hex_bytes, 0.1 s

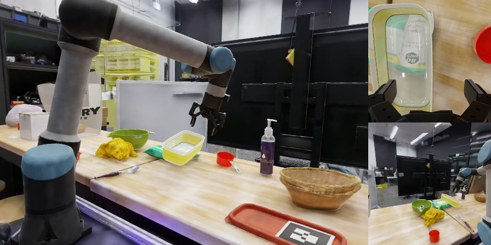R 78 156 992, -26 94 23, 87 33 -36, 85. Camera 308, 0 13 99, 100 -2 0

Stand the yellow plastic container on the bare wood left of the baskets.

7F180C8AD8008097FB799
